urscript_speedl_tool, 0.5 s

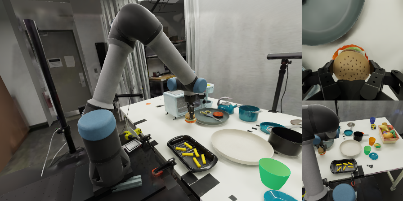R 222 393 778, -1 100 -1, -14 -1 -99, 65. Camera 478, -4 30 95, 99 14 0

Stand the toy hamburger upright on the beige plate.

speedl(in_tool([-0.001, -0.001, 0.000, 0.00, 0.00, 0.00]), a=5)
rq_move(181)
